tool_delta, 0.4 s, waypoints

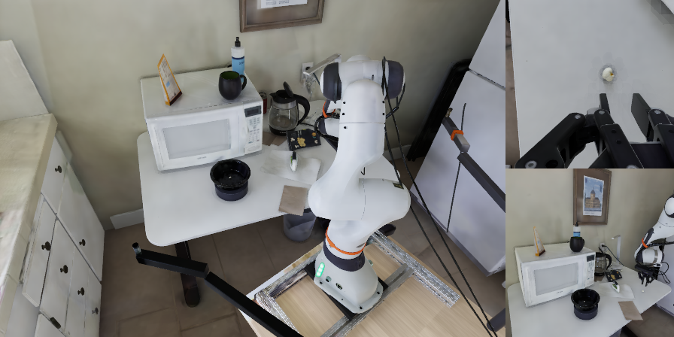R 425 996 1107, 0 100 1, -39 -1 92, 30. Camera 1059, 0 68 74, 100 0 0

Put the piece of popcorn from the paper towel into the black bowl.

R516493533500500492500
